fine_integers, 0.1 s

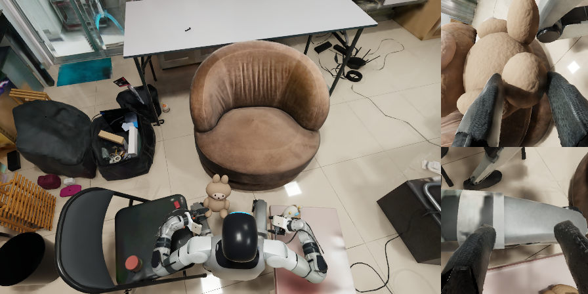R 173 -181 466, 20 68 -70, 98 -17 11, 50. L 192 141 530, 44 -80 -40, -54 12 -84, 29. Camera -171 46 1637, 56 3 -82, 5 -100 -1
17258,-18087,46588,-19300,-16958,-9139,4961,19244,14093,52971,-11610,23147,-16991,2888

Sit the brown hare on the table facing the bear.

18393,-16193,49085,-18290,-15187,-10726,4882,19257,12641,53124,-9566,24337,-16644,0
